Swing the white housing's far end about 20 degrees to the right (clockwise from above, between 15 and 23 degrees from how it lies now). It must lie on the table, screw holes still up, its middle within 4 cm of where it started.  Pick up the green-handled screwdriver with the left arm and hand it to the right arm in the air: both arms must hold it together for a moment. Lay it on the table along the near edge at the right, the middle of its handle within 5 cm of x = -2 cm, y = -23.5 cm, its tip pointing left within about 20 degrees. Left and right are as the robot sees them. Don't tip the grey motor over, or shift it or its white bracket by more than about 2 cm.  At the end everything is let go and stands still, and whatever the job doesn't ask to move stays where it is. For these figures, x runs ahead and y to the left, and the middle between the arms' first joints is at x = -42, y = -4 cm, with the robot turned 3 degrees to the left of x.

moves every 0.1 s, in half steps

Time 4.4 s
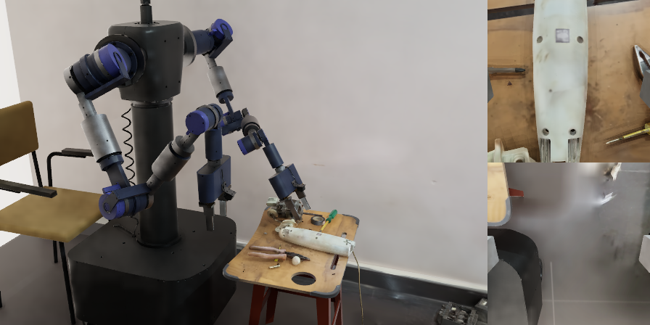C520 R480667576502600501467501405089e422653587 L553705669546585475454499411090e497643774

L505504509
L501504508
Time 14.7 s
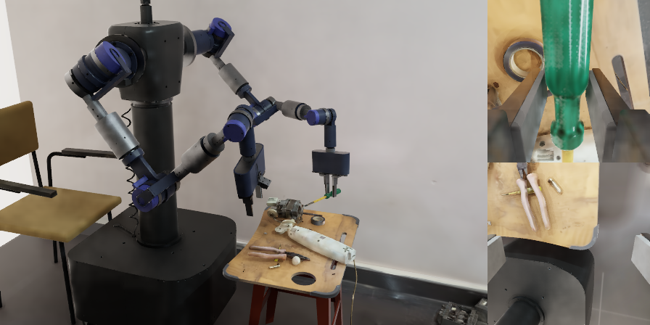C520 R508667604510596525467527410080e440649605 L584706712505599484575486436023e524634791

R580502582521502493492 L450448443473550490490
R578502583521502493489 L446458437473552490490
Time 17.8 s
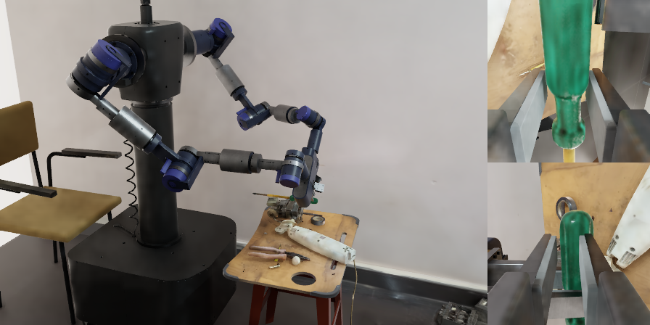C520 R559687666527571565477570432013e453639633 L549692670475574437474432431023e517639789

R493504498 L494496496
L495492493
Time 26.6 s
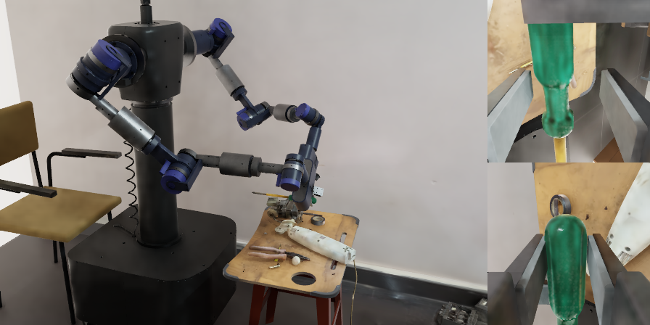C520 R559691666526572564476569432023e452641630 L548688669474572436471431434041e518640790

R482502491498510507490 L519452559504500499500
R466504482496520512490 L522440579508500497500
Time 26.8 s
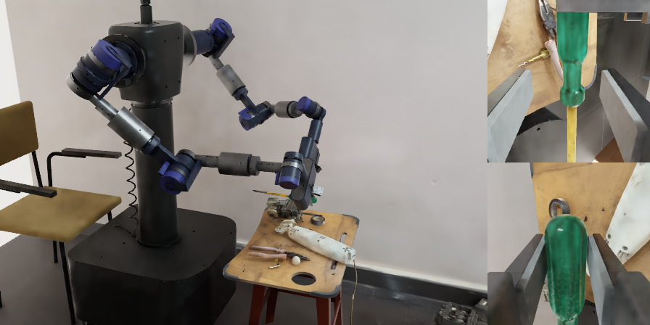C520 R558690664528573562470568433023e450642631 L550682676474573437471432433041e520640795

R439512471492536520490 L524444591513500495500
R417516464490550525490 L521450594516500492500
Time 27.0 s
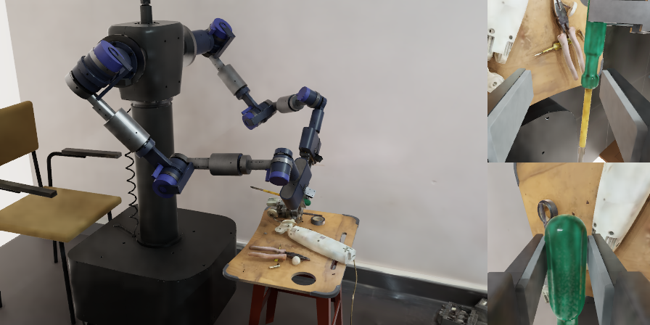C520 R551691660531578555454563437023e443647634 L552676686475577441470436429041e523639800

R408520461489552527490 L516458600518500491500
R408522461489552527490e420540520 L511464604519500493500e510502541
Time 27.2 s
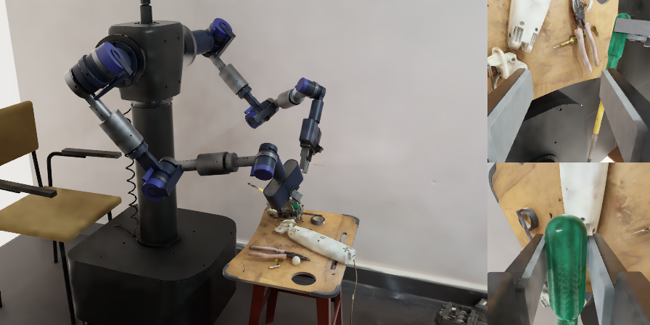C520 R541693656532583545435554446023e434651638 L553671697478581446468442425041e525639805

R410522462489552527490e426534512 L508472607519498493500e504506541
R409526460489552527490 L507478608518498491500
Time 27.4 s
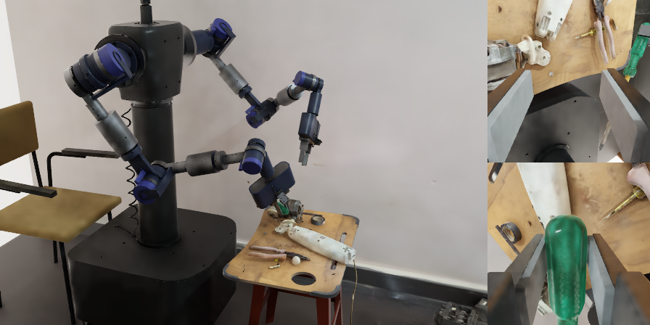C520 R534695653532587538424547455023e428654639 L554669705479585451467447422041e525640808

R411528459489552527490 L504488594516500492500
R410530462489552527490 L502494578513500495500
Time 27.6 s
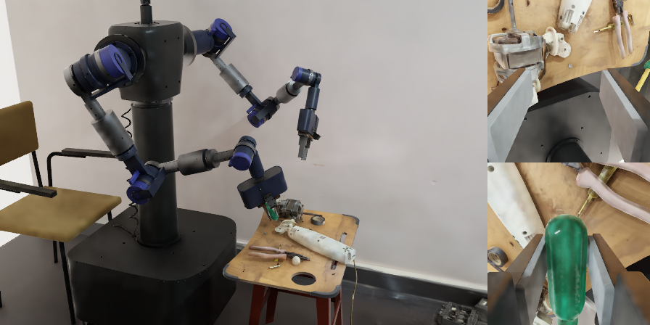C520 R522699647528593525410534475023e421656643 L554667717482589457465453419041e526640814

R412534461489552527490e453516500 L502496552509500497500
R415538462489552529490e459516487 L502498535506500498500
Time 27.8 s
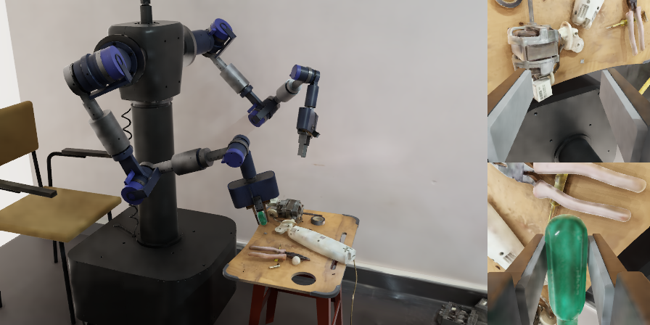C520 R513702644522596517403523493023e416657644 L554667722483590460465456417041e527639817

R419546459487552528490 L500500517
R422552464489552527490 L499500504e495506498
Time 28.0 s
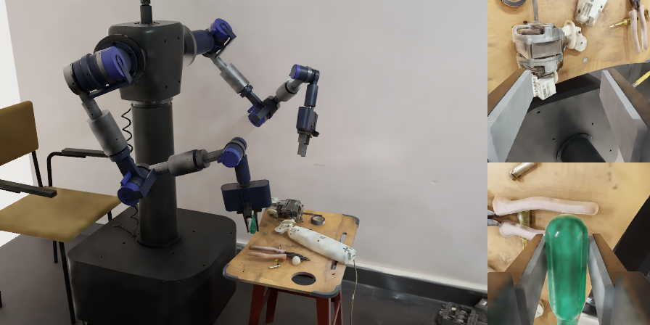C520 R505707638514599508402513512023e413658644 L555667724484590460465457417041e527640817

R431564472490552527490e480506498
R438574475491552529490e491506486
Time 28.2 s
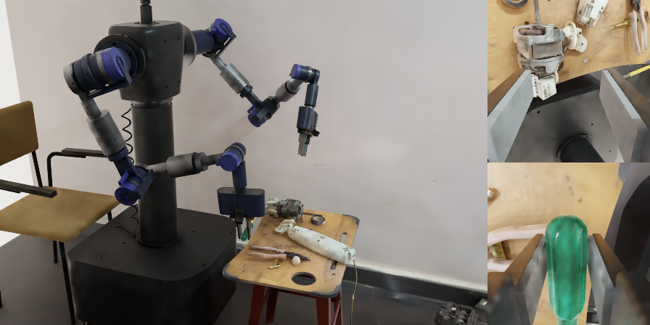C520 R499712637508600505404506527023e411658645 L555667724484590460465457417041e526640817

R458576479493526517490
R479576488497504503490
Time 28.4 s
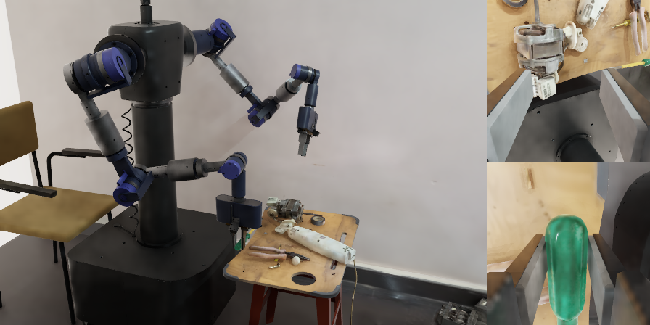C520 R494723635501600501408500538023e409659644 L555667724484590460465457417041e526640817

R490566495
R496556499e489510468
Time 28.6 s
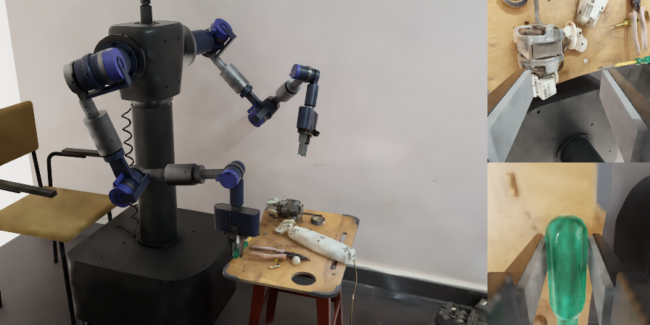C520 R493730635500600501408500538023e407660642 L555667724484590460465457417041e526640817

R499538498e495510463
R498524494
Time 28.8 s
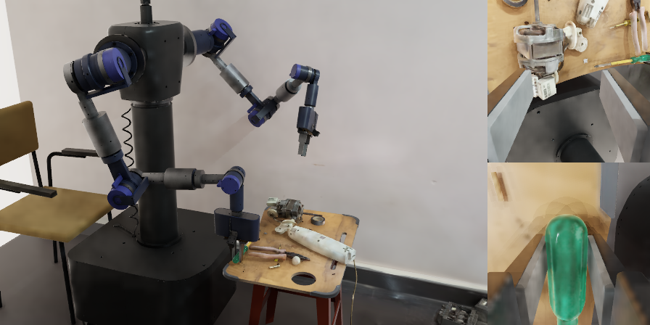C520 R493733634500600501407500538023e406661639 L555667724484590460465457417041e526640817

R500510500
hold
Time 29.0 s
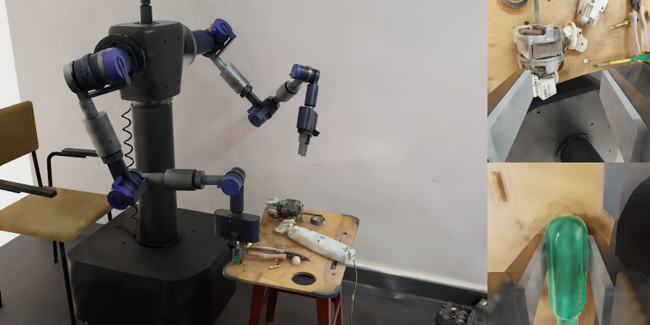C520 R493734634500600501407500538023e406661639 L555667724484590460465457417041e526640817

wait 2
R500502500
R500504500
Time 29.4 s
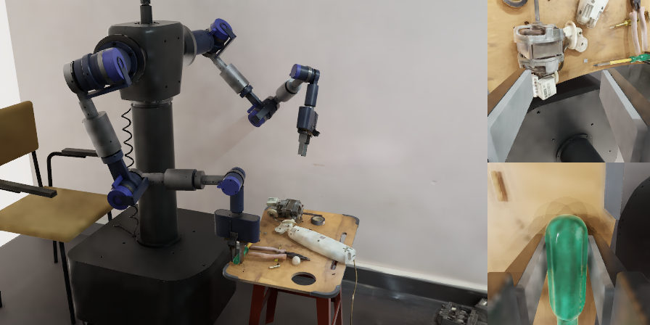C520 R493734634500600501407500538023e406661639 L555667724484590460465457417041e526640817

R500504500
R500504500e502504480
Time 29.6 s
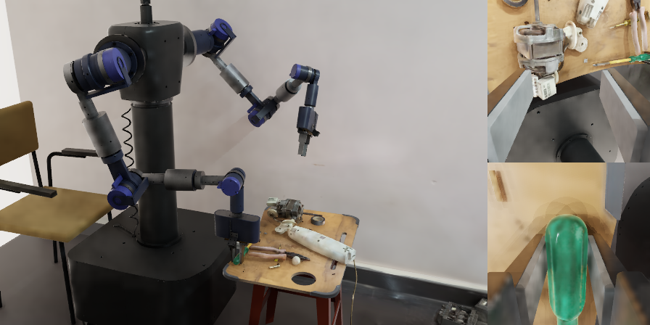C520 R493734635501600501408500538023e406661638 L555667724484590460465457417041e526640817

R500504500e500504477
R501504496
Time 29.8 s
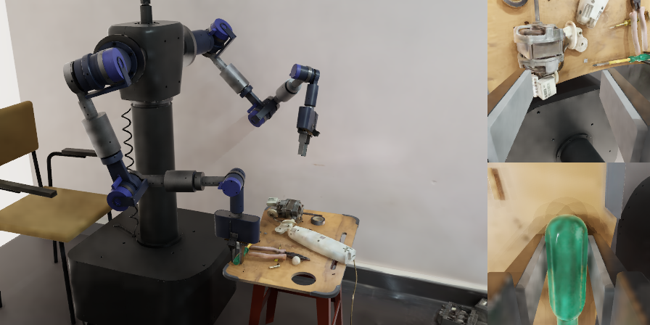C520 R493735635501600501408500538023e406662636 L555667724484590460465457417041e526640817

R500500500
R500500500
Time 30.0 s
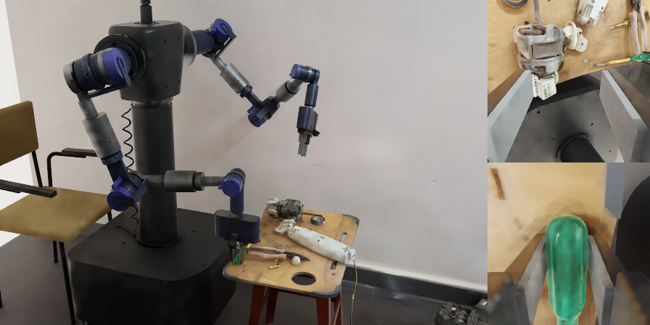C520 R493735635500600501407500538023e406662636 L555667724484590460465457417041e526640817

hold
hold
R500500500500500500517
